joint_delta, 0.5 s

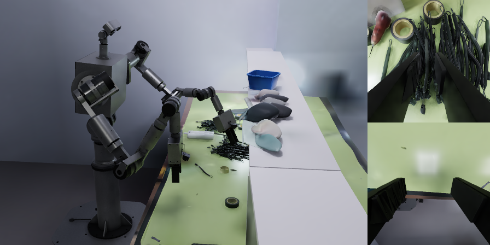R joints 131 -73 -54 -107 12 147 -8, 349 -441 133, 3 0 -100, 2 -100 0, 72. L joints 27 94 -62 -60 -19 75 -27, 592 125 49, 44 -22 -87, -44 -90 0, 22. Camera 509 -1779 844, -9 93 -34, 100 10 0

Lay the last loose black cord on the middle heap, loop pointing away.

R503502500504500499498500 L461504495451490576478520
